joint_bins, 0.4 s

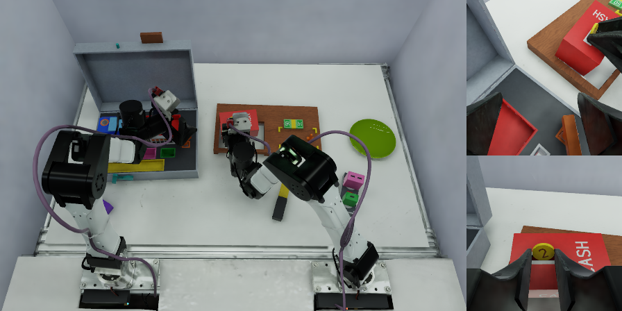R joints 47 136 61 80 40 -3, 449 12 97, 99 13 6, 13 -99 0, 25. L joints -5 107 45 42 40 13, 441 163 115, 66 -71 -26, -73 -68 0, 88. Camera -166 6 976, 49 0 -87, 1 -100 0

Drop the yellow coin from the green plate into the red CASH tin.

129 130 128 131 129 128 36 128 128 128 128 128 128 255
